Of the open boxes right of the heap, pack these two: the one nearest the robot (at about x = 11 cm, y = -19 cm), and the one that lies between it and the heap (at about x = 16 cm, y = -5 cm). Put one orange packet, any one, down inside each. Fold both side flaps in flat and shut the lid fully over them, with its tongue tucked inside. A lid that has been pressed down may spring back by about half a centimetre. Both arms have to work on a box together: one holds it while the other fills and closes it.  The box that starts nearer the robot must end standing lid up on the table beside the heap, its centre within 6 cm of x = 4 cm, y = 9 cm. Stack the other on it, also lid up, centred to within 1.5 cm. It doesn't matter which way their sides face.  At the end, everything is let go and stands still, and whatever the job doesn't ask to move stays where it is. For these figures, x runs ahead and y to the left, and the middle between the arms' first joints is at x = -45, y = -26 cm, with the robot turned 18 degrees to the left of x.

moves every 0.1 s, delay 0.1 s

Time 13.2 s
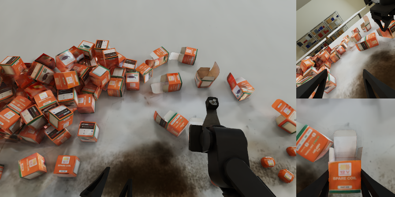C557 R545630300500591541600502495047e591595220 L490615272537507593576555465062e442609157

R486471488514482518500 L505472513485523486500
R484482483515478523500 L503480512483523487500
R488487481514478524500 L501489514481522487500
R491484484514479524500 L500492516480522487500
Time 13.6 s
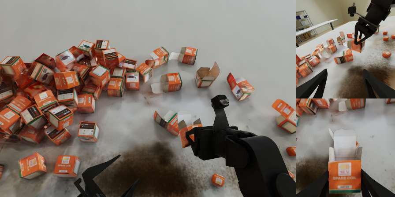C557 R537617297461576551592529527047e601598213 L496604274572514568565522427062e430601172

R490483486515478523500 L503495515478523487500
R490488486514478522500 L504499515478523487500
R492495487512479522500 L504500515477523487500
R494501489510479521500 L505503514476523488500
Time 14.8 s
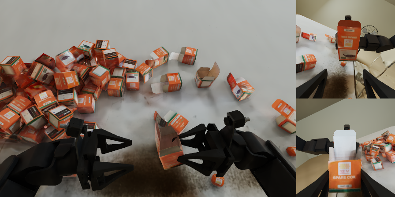C557 R520597281402483495489536593047e599590224 L498600279599502511511462408062e426581210

R501502503 L509496501
R500500502 L503498501
R500499502
R499499502
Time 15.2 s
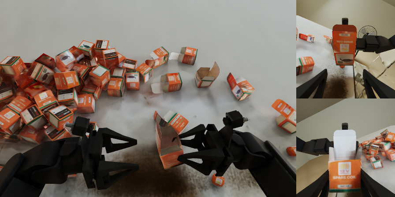C557 R520598282402483495489537592047e598590224 L500599279600502510509462408062e427582211

hold
hold
hold
hold
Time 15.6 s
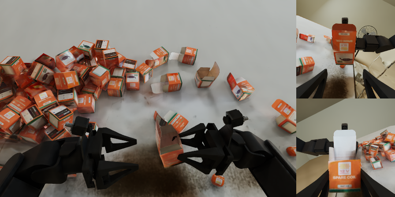C557 R520598282402483495489537592047e598590225 L500599279600501510510463408062e427582211

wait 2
L511501502501499502516
L522501504502499504516
L529496500502500500510
L530496496
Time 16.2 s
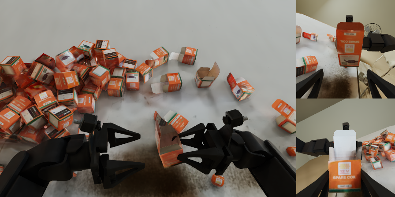C557 R520598282402483495489537592047e598590225 L504600282599506512514464408076e429583212

L524499496
L520503495
L515503495
L510502495
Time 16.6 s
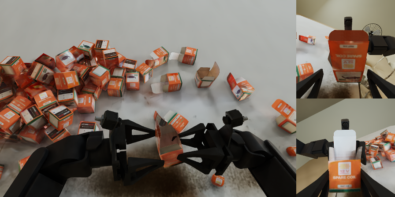C557 R520598282402483495489537592047e598590225 L513599283599505512513465407077e434585213

L505503495
L502503495
L501503495
L501503495
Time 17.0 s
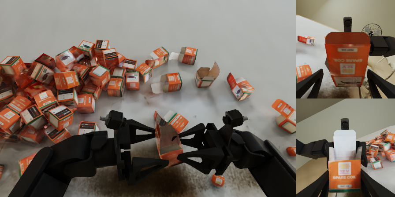C557 R520598282402483495489537592047e598590225 L515599283599505512513465407077e435586214

L501503495
L501503495
L501502496
L501500498
hold
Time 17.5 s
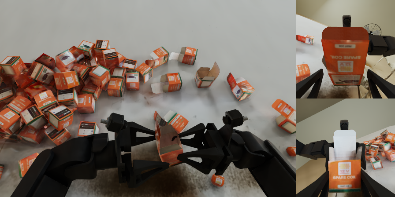C557 R520598282402483495489537592047e598590225 L515600282599505511512465407077e435586213

hold
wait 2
L499501500500500500494
L500500500500500500494
L499500500500500500488
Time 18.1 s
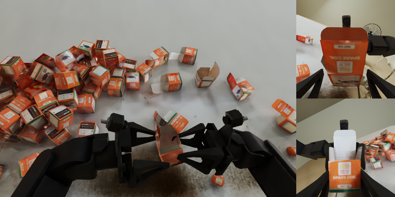C557 R520598282402483495489537592047e598590225 L515600281599505511512465407073e435586213

L499501500500500500488
L499501500500500500488
L499501500500500500488
L499501501499500500488
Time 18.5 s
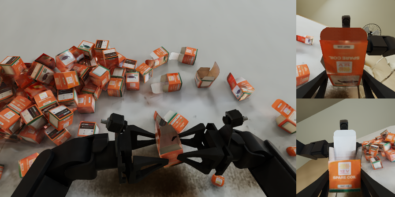C557 R520598282402483495489537592047e598590225 L515600281599505511512465407055e435586213

L499501501499500500488
L500500501500500500488
L500500501500500500494
L500500501500500500494
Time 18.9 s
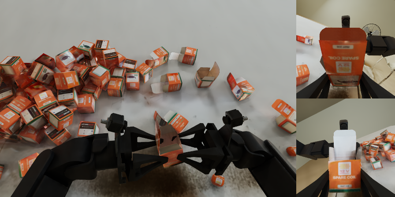C557 R520598282402483495489537592047e598590225 L515600281599504511512465407047e435586213

L500501500500500501494
L500500501500500501504
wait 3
R501500500500500500514
R500500500500500500514
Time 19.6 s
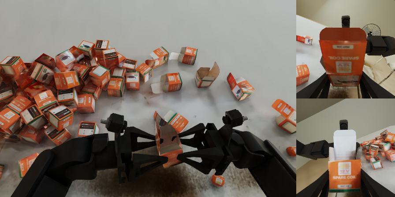C557 R520598282402483495489537592048e598590225 L515600281599504511512465407047e435586213

R500501500500500500511
hold
hold
hold
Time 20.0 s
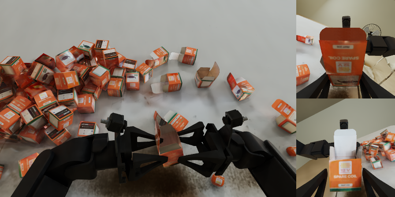C557 R520598282402483495489537592060e598590225 L515600281599504511512465407047e435586213

hold
R525506498500501497500
R551513497501502494500
R564533488503508476500 L501509497505504512500
R560546481504513462500 L501519494511508525500
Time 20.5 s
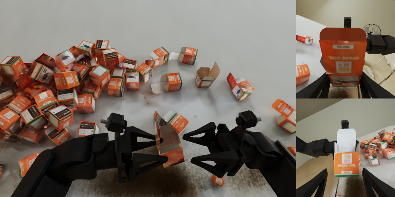C557 R531602283400491499496537593060e605589222 L515601281599507511513466407047e435586213

R550539461508509462500 L500521493515511533500
R545535463509509461500e551503439 L496519493517511536500
R542526468510508464500e541498447 L497518493516511534500
R542526468509508464500 L500516491514511530500
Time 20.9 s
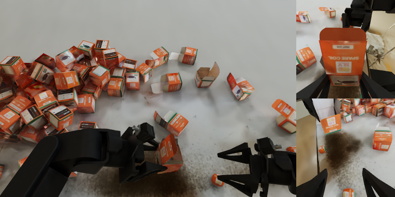C557 R554623276414547519532521592060e627592202 L515612279585552503511488401047e434581217

R527519473506506475500 L500509494509507519500
R513510477503502486500 L502502495505504508500
R505502490502500493500 L500501498503502503500
R502499493
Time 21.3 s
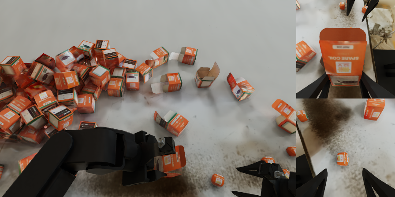C557 R565631270435570531544501590060e634591190 L516615277571570502504499400047e434578220

R502501494
R502501494
R502502494
R502501494
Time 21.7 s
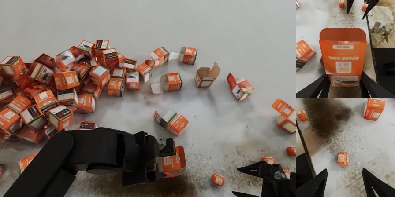C557 R565630270436570531544500590060e635591190 L516616277570571502504500400047e434578220

R502502495
R501501497
hold
hold
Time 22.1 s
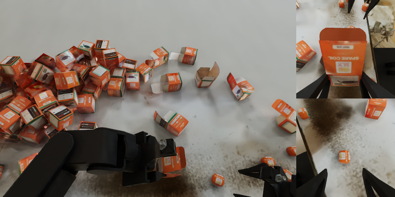C557 R565631269436571531543500590060e635591190 L516616277570571502503500400047e434578220

hold
R491512504500499500494
R483524508500498500494
R478527509499499502494
R477521511
R486513510
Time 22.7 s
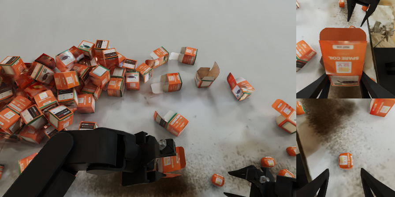C557 R561638270436570530542499591054e631594191 L515616277570571503503500400047e434578220

R491508510
R494504507
R495501506
R496500505
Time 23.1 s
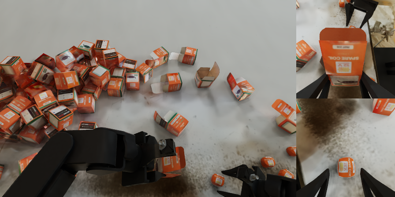C557 R559641271436571530542500591053e628595193 L515616277570571503503500400047e434578220

R495500505
R496500505
R496500505
R497499504
R498500502
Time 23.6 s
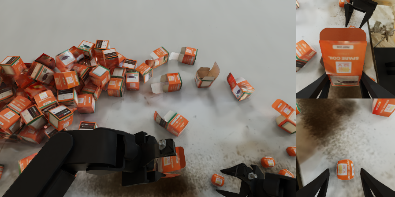C557 R558641272436570530542500591053e628595193 L515616277570571503503500400047e434578220

hold
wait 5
R500500500500499500495
R500500500500499500495
R501500501500500500491
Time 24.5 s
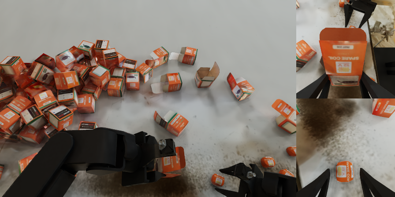C557 R557641272436570530542500591050e628595194 L515616277570571503503500400047e434578220

R501500500500500500491
R500500499499500500491
R500500499499500500491
R500500500500500500491
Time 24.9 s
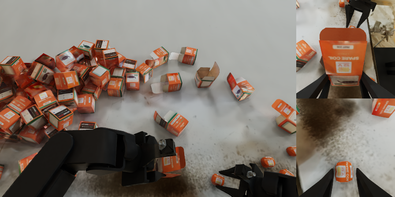C557 R558641272436571530542499591036e628595194 L515616277570571503503500400047e434578220

R500500500500500500491
R500500500500500500491
R500500500500500500491
R500500500500500500491
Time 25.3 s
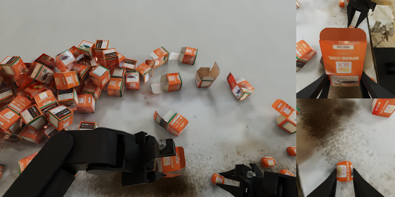C557 R558641272436571530542499591025e628595194 L515616277570571503503500400047e434578220

R500500500500500500491
R500500500500500500491
R500500500500500500491
R500500500500500500495
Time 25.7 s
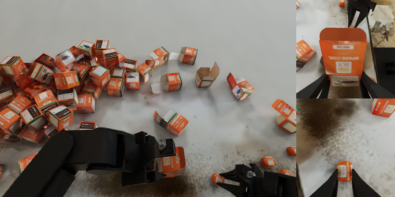C557 R558641272436571530542499591021e628595194 L515616277570571503503500400047e434578220

R500500500500500500495
R498481501500499502495
R496463502501497503505
R484462510507487514500
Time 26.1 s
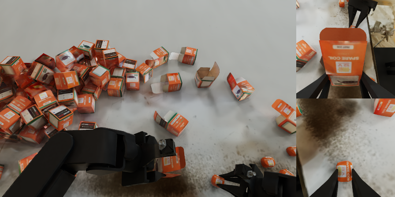C557 R556639271434571527541503591022e627594196 L515616277570571503503500400047e434578220

R475468518510479524500
R478490523506479524500
R471500519503478525500
R476502513500484519500
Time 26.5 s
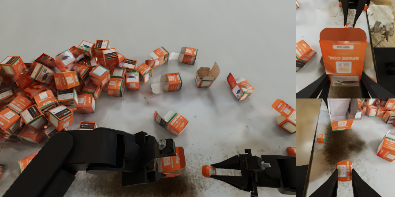C557 R545627276409540509509498600022e624589209 L515616277570571503503500400047e434578220

R487501511499490511500
R498504504499496503500
R503508501
R501502499
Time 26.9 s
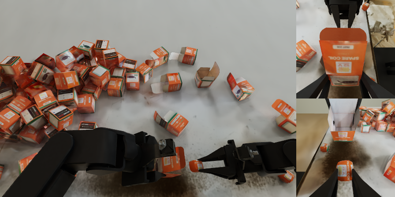C557 R540627279404527496495499600022e616583223 L515616277570571503503500400047e434578220

R501501499
R501501499
R501501499
hold
R498474498
R495447497
R480440498504499503500
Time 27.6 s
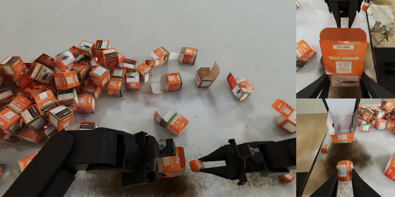C557 R539622278404529496497503600022e617584222 L515616277570571503503500400047e434578220

R469452499505499502500e498500501
R462475494503498501500e495497507
R466494489502495497500
R476499497502497499500
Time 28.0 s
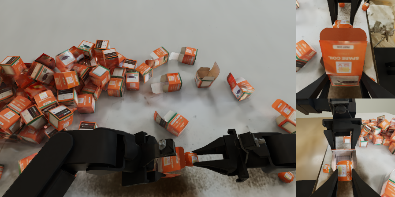C557 R530607278404526498498501600022e616586220 L515616277570571503503500400047e434578220

R478500498503497501500
R482506499
R485510500e493499506
R489510500e496497506
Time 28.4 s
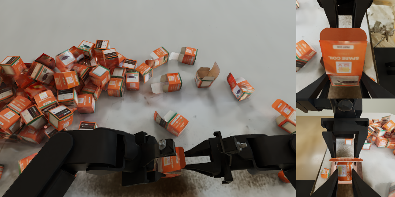C557 R523609277403525497496499600022e612587221 L515616277570571503503500400047e434578220

R493510499
R496502502
R496499502
R496497502
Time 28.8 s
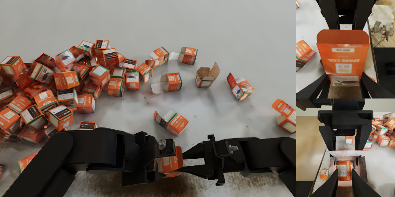C557 R521612276403526496496500600022e611587222 L515616277570571503503500400047e434578220

R497498502
R498498501
hold
hold
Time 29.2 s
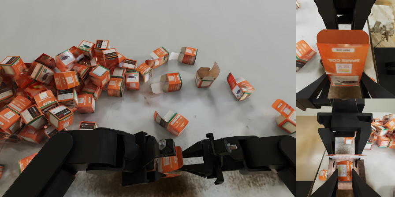C557 R520611277404526496495499600022e611586223 L515616277570571503503500400047e434578220

R500500500500500500514
R500499500500500500510
R500499500500500500505
hold
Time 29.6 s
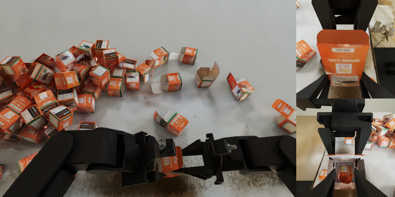C557 R520611277404526496495499600031e611586223 L515616277570571503503500400047e434578220

hold
hold
R509492500
R518484500
R520484501
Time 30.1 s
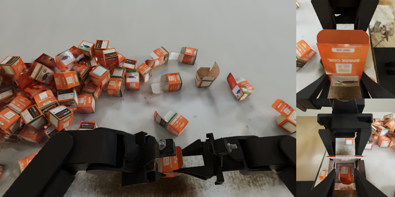C557 R521610276404526495495500600031e611586223 L515616277570571503503500400047e434578220

R518488502
R508491501
R503493500
R503494501
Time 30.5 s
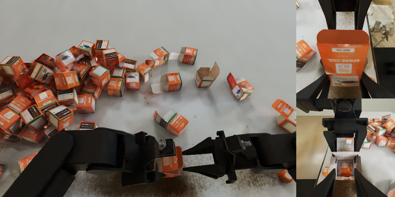C557 R525608277404527495495500600031e615584222 L515616277570571503503500400047e434578220

R503495501
R503495501
R503495501
R503496501
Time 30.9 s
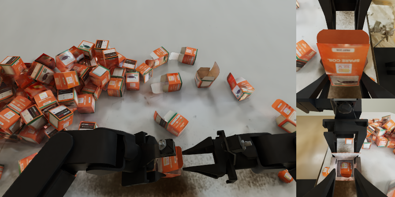C557 R525607277404527495495499600031e615584222 L515616277570571503503500400047e434578220

R502498500
hold
hold
hold
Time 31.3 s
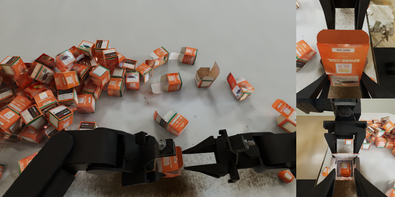C557 R526606277404526496495499600031e615584222 L515616277570571503503500400047e434578220

hold
R500501500499500500540
R500501500499500500540
R500502500500500500540
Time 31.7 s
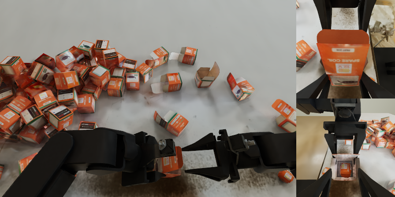C557 R526606277404526496495499600054e615584222 L515616277570571503503500400047e434578220

R500502500500501499532
R500502500500501499521
R500500499500500501508
hold
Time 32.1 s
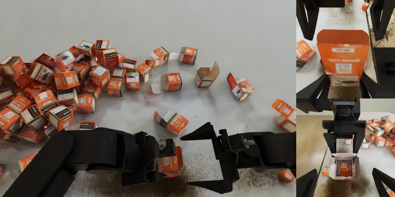C557 R526606277404527496496499600095e615584222 L515616277570571503503500400047e434578220

hold
hold
R494506500
R487511499
R486510499
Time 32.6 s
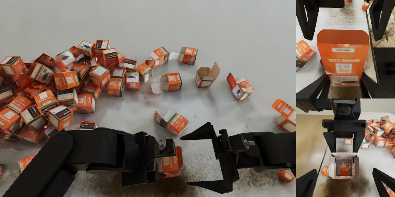C557 R526607277404527497496497600095e615584222 L515616277570571503503500400047e434578220

R486510497
R493510498
R497509498e499499501
R498507497e500499501
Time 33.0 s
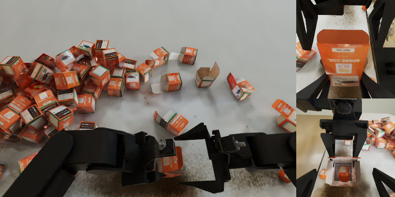C557 R522608278403526497496497600095e613585223 L515616277570571503503500400047e434578220

R499508496
R499504499
R499504499
R499504499
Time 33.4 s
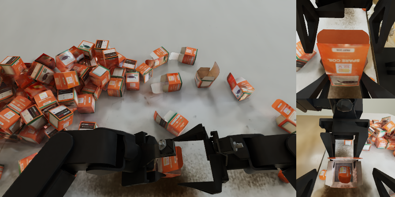C557 R522609277404526497496497600095e613585223 L515616277570571503503500400047e434578220

R499502499
hold
hold
hold
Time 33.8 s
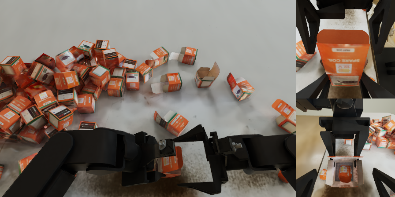C557 R522609277404526496496498600096e613585223 L515616277570571503503500400047e434578220

hold
R500501500499500500460
R500501500499500500460
R501501500500500500460
R501500500500500500460
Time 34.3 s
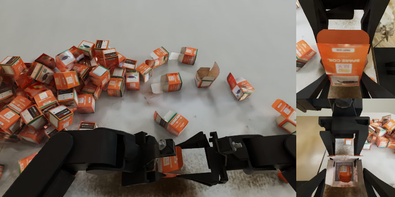C557 R522609277403526496496499600054e613585223 L515616277570571503503500400047e434578220

R500499500500500500471
R500499500500500500486
hold
hold
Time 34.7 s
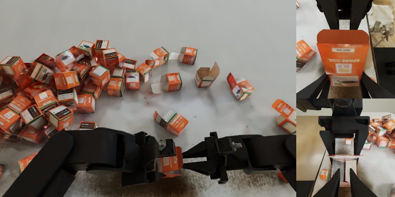C557 R522610277404526496496499600016e613585223 L515616277570571502503500400047e434578220

hold
hold
R500501500501500502500
R500504500501500504500
R517495500499500515500
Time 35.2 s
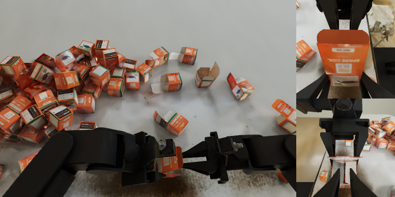C557 R522609277403523496496497600016e613585223 L515616277570571502503500400047e434578220

R534483500498500527500
R536475504498502528500
R531470505498503525500
R503476501499501515500e503498501
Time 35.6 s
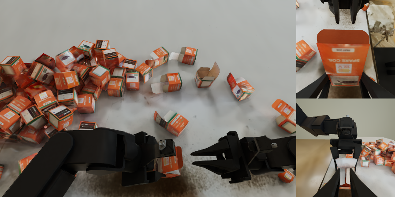C557 R531599277401486494495498600016e615585222 L515616277570571502503500400047e434578220

R481490500499501504500e495500503
R475497497
R475493496
R478493496
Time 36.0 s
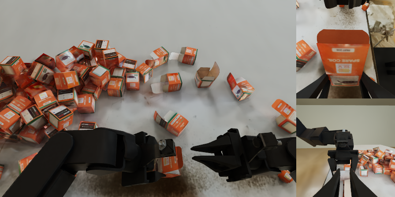C557 R527595278402479498498500600016e615585222 L515616277570571502503500400047e434578220

R482494497
R487495497
R489496497
R490496497
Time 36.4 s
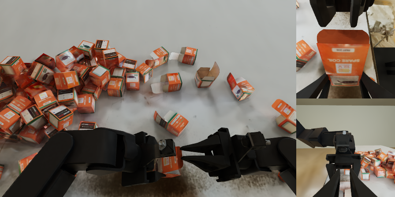C557 R522593278402478497497500600016e611586223 L515616277570571502503500400047e434578220

R490496497
R490496497e498497504
R490496497e498497504
R491498496
